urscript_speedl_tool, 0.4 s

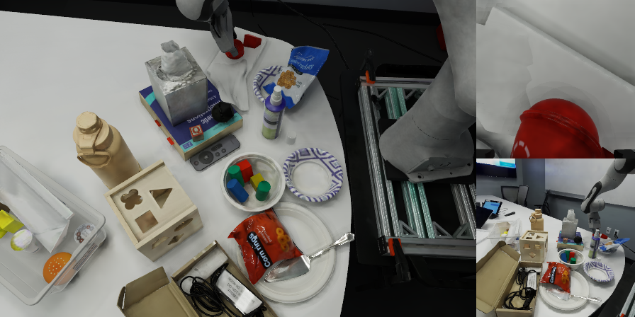R -8 717 751, 47 87 -18, -5 23 97, 77. Camera 777, 1 89 45, 100 -1 0

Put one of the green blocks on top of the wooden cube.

speedl(in_tool([-0.052, -0.070, -0.138, 0.01, -0.01, 0.01]), a=5)
rq_move(6)
